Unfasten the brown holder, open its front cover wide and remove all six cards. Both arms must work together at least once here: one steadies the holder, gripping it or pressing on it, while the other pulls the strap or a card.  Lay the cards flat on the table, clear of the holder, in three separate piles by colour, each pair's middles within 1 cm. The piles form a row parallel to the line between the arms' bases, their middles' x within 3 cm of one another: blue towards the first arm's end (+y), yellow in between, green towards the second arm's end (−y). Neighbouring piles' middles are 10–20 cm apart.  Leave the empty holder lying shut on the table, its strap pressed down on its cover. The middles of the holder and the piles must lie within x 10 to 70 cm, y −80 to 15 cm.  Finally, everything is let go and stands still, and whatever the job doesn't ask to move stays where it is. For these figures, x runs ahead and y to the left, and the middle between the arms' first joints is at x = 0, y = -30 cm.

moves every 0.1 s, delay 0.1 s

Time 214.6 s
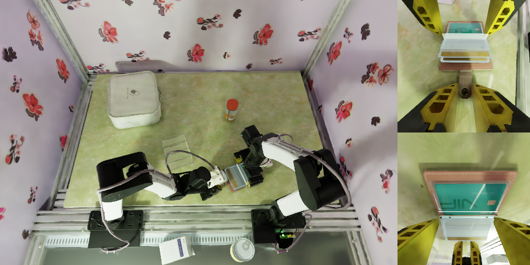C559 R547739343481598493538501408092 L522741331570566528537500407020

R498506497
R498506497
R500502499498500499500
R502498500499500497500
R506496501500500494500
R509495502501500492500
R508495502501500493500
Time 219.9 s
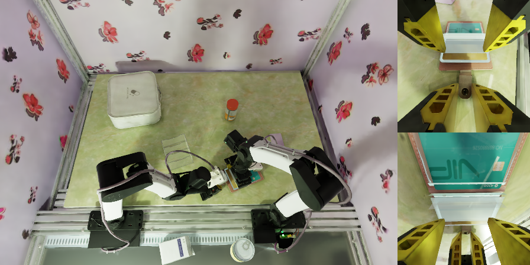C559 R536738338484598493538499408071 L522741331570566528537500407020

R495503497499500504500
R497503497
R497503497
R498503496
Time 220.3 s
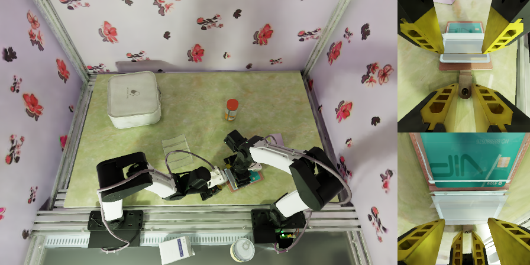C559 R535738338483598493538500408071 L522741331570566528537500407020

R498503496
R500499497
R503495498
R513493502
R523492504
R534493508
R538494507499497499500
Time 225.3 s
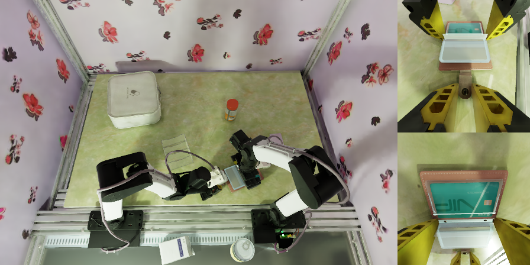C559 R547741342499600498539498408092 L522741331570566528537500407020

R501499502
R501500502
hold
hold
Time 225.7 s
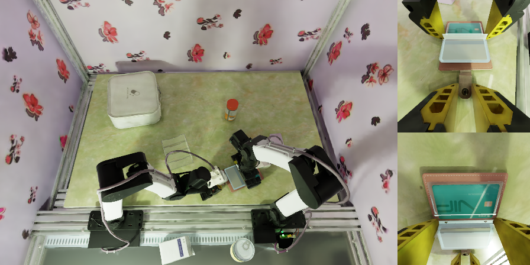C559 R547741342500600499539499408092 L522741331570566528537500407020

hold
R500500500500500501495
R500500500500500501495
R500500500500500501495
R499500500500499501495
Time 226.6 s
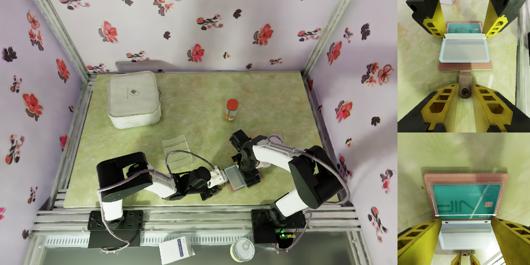C559 R547741342500600499539499408081 L522741331570565528537500407020

hold
hold
hold
hold
R500499499500500500514
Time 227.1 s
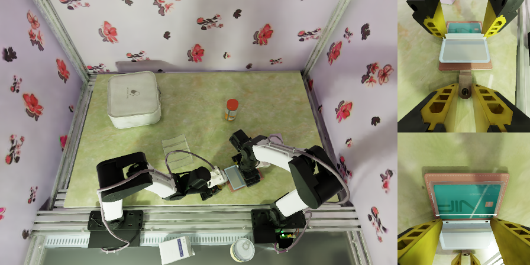C559 R547741342500600499539499408079 L522741331570565528537500407020

R500499499500500500514
R501499499499500500508
R502499498
R501499498
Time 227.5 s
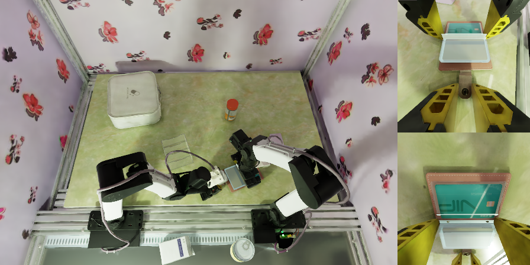C559 R547741343500600500540500408092 L522741331570565528537500407020

R501499498
R502499498
R503500499
R503500499
R504500499
R503500499
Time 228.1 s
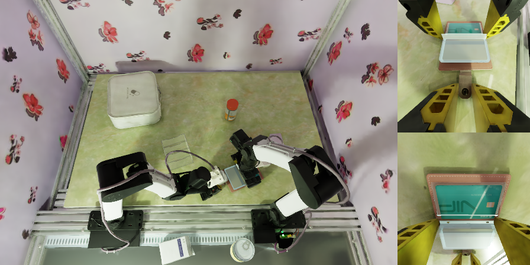C559 R547741343500600500540500408092 L522741331570565528537500407020

R502500498
R502500498
R502500498
R501500498
R501500498
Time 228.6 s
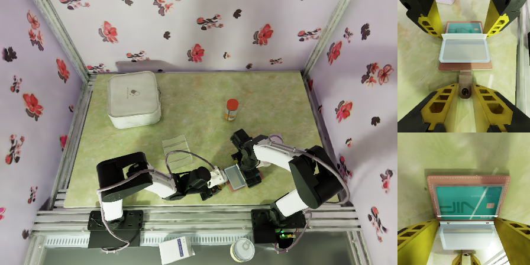C559 R547741343500600500540500408092 L522741331570565528537500407020

R501500498
hold
hold
hold
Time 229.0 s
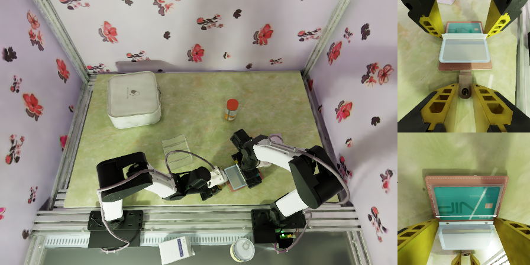C559 R548741343500600499540499408092 L522741331570565528537500407020

hold
R500500500500500500495
R500500499500500500495
R500500499500500500495
R500500500500500500495
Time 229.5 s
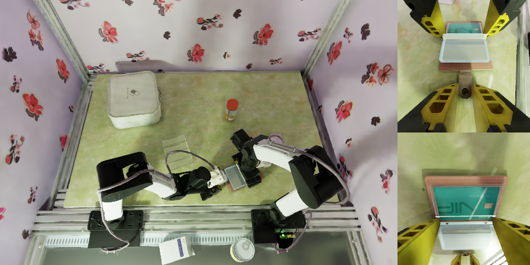C559 R548741343500600499540499408087 L522741331570565528537500407020

R500500500500500500495
R500500500500500500495
R500500500500500500495
R500500500500500500495
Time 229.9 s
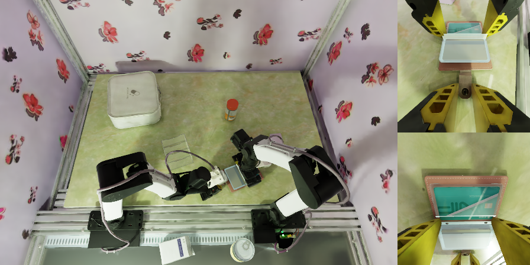C559 R548740343500600499540499408082 L522741331570565528537500407020

hold
hold
hold
R500500499500500500513
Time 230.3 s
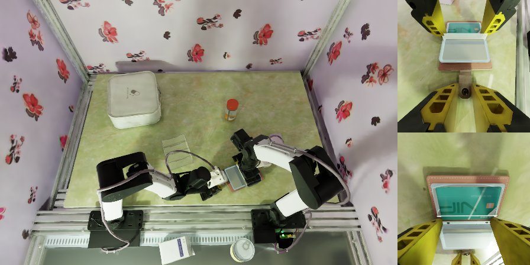C559 R548740343500600499540499408079 L522741331570565528537500407020

R500499499500500500514
R500499499500500500508
hold
R500500500499500503500
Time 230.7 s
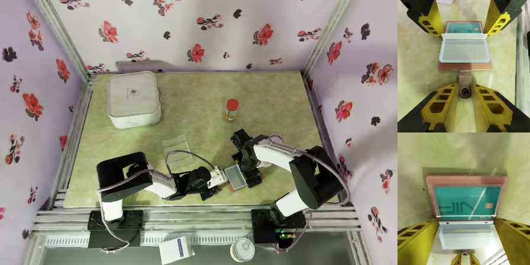C559 R548740343500600499540499408092 L522741331570566528537500407020

R500500500498500506500
R501501500498500505500
R500502500499499503500
R500502500
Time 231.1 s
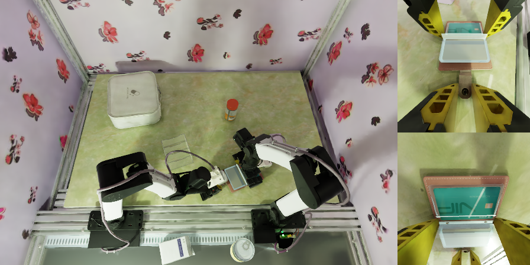C559 R548740342496600496539498408092 L522741331570566528537500407020

R500503500
R500503501
R500502501
R500502502
R500502502
R500502502
R500502502
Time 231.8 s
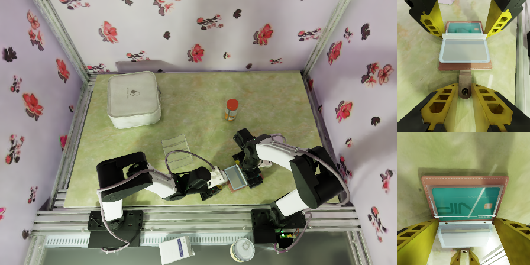C559 R548741342495600496540498408092 L522741331570566528537499407020

R500502501
R500502501
R500502501502500500495
R500501501502500501495
R500501502502500501495
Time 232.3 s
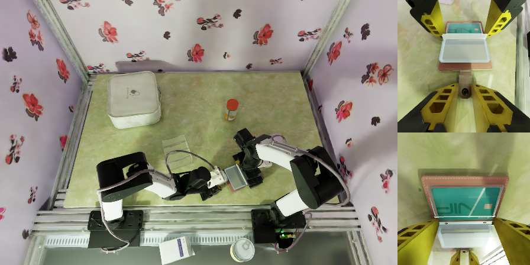C559 R548741342495600496540499408089 L522741331570565528537499407020

R500501503502500500495
R500501503502500500495
R499501503502500500495
R500501502501499500495
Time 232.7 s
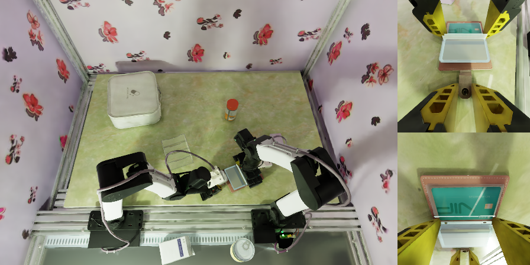C559 R548741342494600497540499408085 L522741331570565528537499407020

R501501502
R501501502
R501501502501499499508
R500498501
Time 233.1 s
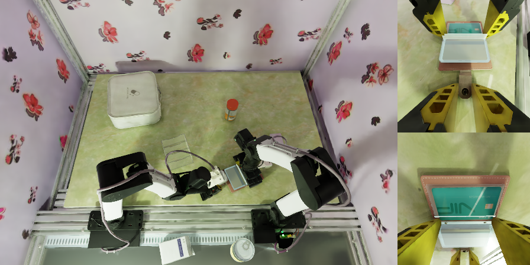C559 R548741342494600497540499408084 L522741331570565528537499407020

R500496501
R499493501499499501500
R498491500499499502500
R496488500498499504500
R495486499498499505500
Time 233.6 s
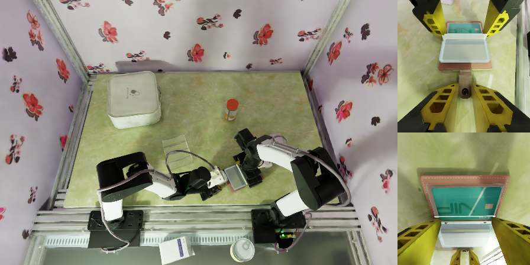C559 R548741342493600497540499408084 L522741331570565528537499407020

R495486499498499505500
R493485498497499505500
R491485497497499506500
R490484497496499507500
